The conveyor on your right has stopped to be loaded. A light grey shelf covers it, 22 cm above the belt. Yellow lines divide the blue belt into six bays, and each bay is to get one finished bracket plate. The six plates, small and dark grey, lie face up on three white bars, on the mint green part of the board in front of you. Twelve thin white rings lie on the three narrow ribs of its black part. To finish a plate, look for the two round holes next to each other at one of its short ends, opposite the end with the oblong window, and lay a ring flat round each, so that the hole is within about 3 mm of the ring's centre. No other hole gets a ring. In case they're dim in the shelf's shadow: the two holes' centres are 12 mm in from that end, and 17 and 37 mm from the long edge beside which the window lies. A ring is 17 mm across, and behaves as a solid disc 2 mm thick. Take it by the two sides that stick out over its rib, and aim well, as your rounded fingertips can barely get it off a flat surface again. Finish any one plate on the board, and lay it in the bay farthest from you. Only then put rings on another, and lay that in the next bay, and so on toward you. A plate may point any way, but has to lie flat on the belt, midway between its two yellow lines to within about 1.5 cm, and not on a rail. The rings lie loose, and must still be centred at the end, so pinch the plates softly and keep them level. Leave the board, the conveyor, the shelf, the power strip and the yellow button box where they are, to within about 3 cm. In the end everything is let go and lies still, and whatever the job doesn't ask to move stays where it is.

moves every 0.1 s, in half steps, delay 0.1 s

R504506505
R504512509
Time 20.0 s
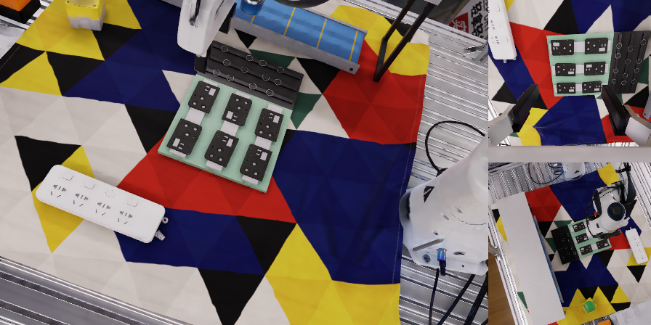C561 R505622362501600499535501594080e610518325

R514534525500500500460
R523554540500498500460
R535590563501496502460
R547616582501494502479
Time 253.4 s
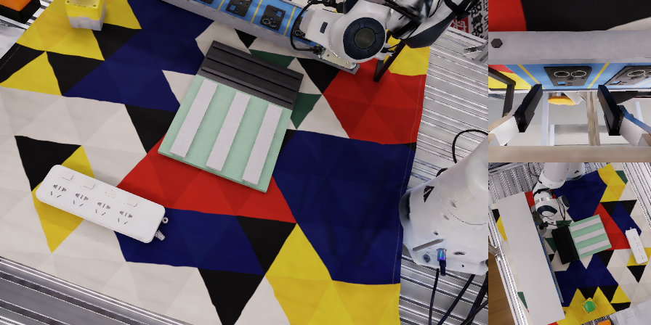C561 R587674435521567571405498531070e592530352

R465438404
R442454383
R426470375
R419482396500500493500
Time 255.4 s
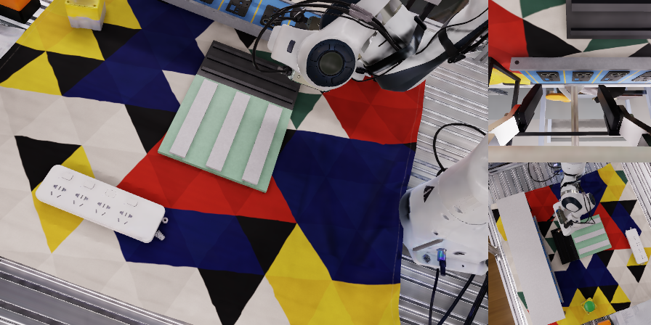C561 R565664409522567571405500530070e601521336

R503504500
R503504500
R503504500
R503504500
R503504500
R503504500
R503504500
R503504500
R503504500
R503504500
R501504502
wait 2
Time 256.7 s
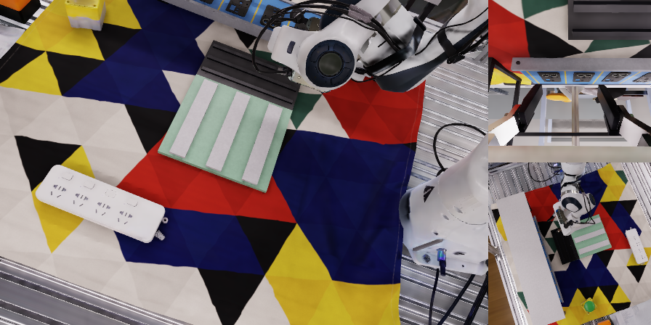C561 R566664409523567571405500531070e600522336

hold
hold
hold
hold
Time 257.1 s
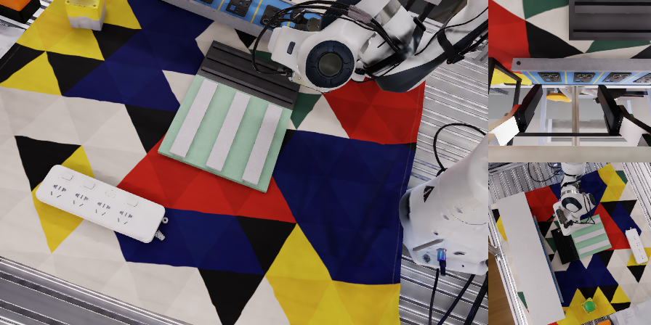C561 R566664409523567571405501531070e600522336

done
